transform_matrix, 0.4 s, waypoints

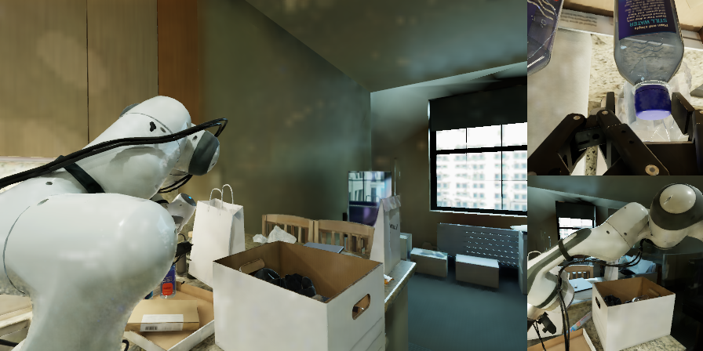R 438 638 170, -17 63 -76, -96 -26 1, 55. Camera -101 -350 510, 81 59 0, 59 -81 -1
matrix: 0.196 -0.965 -0.175 0.438 -0.733 -0.262 0.628 0.638 -0.651 0.005 -0.759 0.170; gripper: 0.055

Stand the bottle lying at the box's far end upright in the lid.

matrix: 0.218 -0.957 -0.192 0.452 -0.785 -0.289 0.548 0.556 -0.580 0.031 -0.814 0.251
